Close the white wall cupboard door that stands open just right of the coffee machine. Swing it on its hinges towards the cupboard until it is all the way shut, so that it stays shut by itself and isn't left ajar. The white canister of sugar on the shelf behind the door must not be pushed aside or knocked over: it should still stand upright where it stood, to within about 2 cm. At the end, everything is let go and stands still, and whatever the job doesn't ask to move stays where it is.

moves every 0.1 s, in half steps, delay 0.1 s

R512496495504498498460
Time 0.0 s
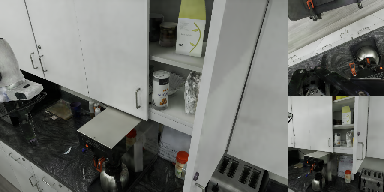C533 R406643396513599491451514586088e332592303

R523492490506494495460
R558482475515486489460
R591472460524480482460
R623462440534472477460
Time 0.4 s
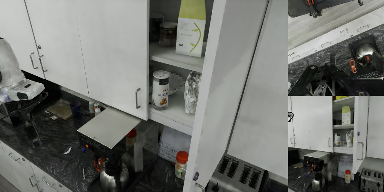C533 R412641395516599496448511585056e332594301

R642458427540468472460
R649454418541466470460
R651456418541466470464
R651456418539466470474
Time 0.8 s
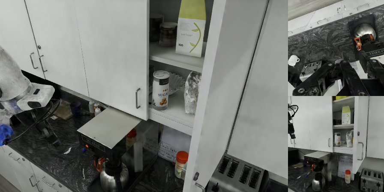C533 R435634384527594520436502577016e332600293

R651456422535466471484
R654458424533468471494
R654456426531470471500
R656452427530472473500
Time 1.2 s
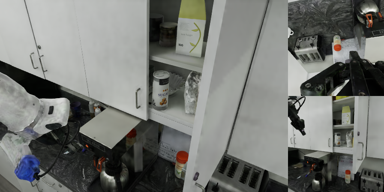C533 R458628371534584542426497567000e335604285

R660450429528472475500
R666452428524472478500
R672454428522474480500
R676456426518476480500
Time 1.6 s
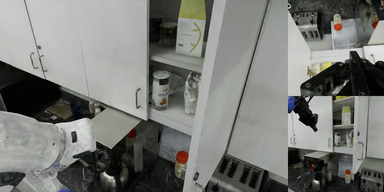C533 R480622359537571560417496556000e347606278

R678456421518478480500
R672460422516480482500
R665464421515482485500
R640470431513484487500
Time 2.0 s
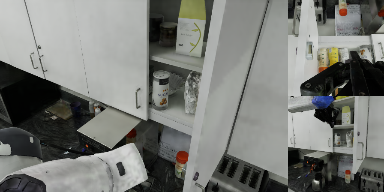C533 R504618347537561570412498548000e366607272

R617476439509486491500
R582478454505488493500
R557480469504490496500
R533482483504492498500
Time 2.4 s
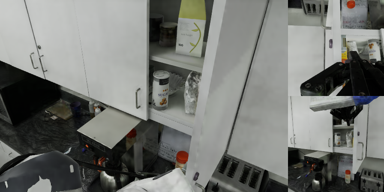C533 R519617338537557574411500545000e379610270

R515486491502492498500
R508490495502494500500
R504494498502494500500
R504494500502494500500
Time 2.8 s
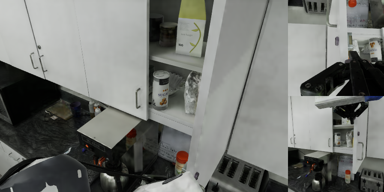C533 R520616337537556574410500544000e381610270

R504494502502494500500
R506496499
R506498499
R504500500
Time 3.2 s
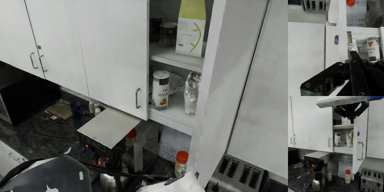C533 R521615337535556575409499542000e382610270

hold
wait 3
R513500493
R527500483
R556502481498496500500
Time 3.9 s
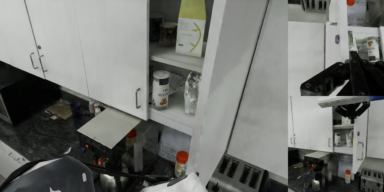C533 R522615337535555576409499542000e385610271

R581502481498494500500
R598500499498490500500
R606498518498488500500
R597498545496486500500
